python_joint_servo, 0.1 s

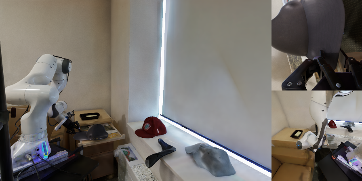R joints 33 43 9 -122 -71 122 71, 434 183 -18, 36 -66 -66, -33 58 -75, 40. Camera -369 -801 521, 88 45 -12, 46 -89 2
arm.servo_j([0.569, 0.757, 0.152, -2.124, -1.233, 2.135, 1.235])
arm.gripper.move(0.040)

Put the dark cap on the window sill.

arm.servo_j([0.571, 0.766, 0.149, -2.117, -1.234, 2.128, 1.237])
